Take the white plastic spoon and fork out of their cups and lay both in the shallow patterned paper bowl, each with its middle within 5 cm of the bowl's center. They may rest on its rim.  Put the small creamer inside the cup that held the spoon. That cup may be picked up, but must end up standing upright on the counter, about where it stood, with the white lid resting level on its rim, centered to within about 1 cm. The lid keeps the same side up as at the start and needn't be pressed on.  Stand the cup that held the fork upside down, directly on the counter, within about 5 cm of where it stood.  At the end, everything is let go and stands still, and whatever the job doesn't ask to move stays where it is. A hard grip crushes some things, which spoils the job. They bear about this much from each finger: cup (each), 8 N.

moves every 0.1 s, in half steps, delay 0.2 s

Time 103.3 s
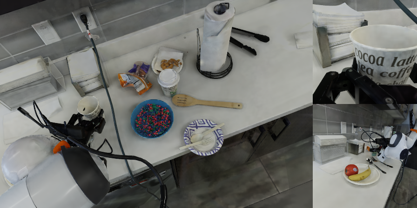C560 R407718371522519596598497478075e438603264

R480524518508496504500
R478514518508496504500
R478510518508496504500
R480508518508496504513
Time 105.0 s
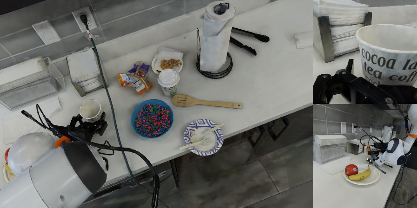C560 R405723374521515597598500479084e435609269

R502496496
R502496496
R504498496
R504500494
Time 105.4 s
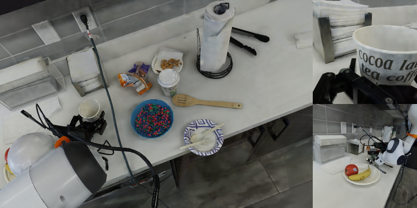C560 R404723374521515597598501479081e435608269

R504502496
R504502496
hold
R502502500500502498493
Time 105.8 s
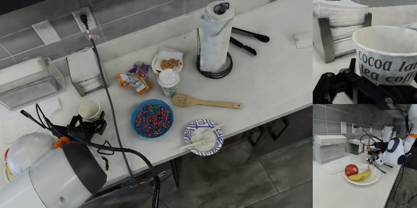C560 R405723373520516597598501479081e435608268

R502500500500502498493
R500500502500502498495
hold
hold
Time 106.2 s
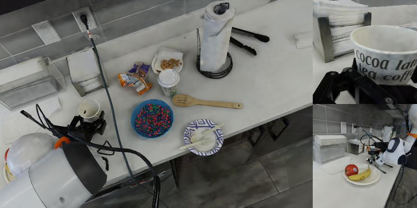C560 R405723373520516597598501479075e435608268

hold
hold
hold
hold
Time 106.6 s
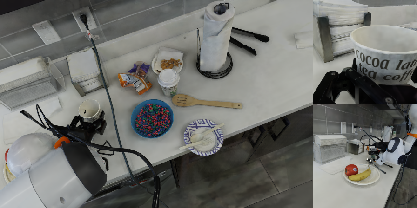C560 R405723373521516596598500479075e435608268

hold
R496482502
R496466502
R498442500
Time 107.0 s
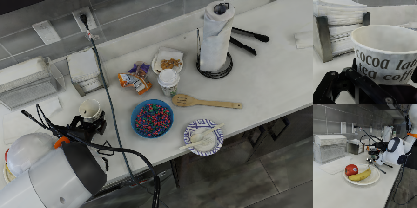C560 R405722373521516596598499479075e435607268

R498422498
R500426496
R504436490
R508462486
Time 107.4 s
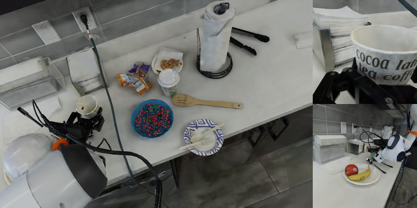C560 R404713375522515596597500478075e437604265

R510484484
R510500486
R510506488
R508504492
